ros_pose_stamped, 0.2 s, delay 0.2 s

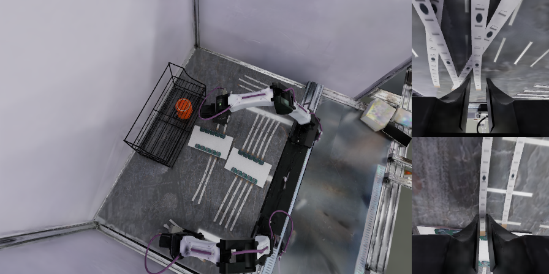R 418 -144 36, 8 -32 -94, -99 -16 -3, 8. L 260 431 12, -19 -3 -98, 13 -99 0, 21. Camera 305 291 1142, 12 -28 -95, -91 -42 1
right_pose: {position: {x: 0.4181, y: -0.1443, z: 0.0364}, orientation: {x: 0.749, y: -0.640, z: 0.138, w: 0.097}}
right_gripper: {position: 0.0083}
left_pose: {position: {x: 0.2600, y: 0.4306, z: 0.0116}, orientation: {x: 0.993, y: 0.064, z: -0.094, w: 0.008}}
left_gripper: {position: 0.0214}

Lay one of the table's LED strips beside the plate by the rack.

right_pose: {position: {x: 0.4095, y: -0.1445, z: 0.0219}, orientation: {x: 0.752, y: -0.638, z: 0.122, w: 0.110}}
right_gripper: {position: 0.0000}
left_gripper: {position: 0.0213}
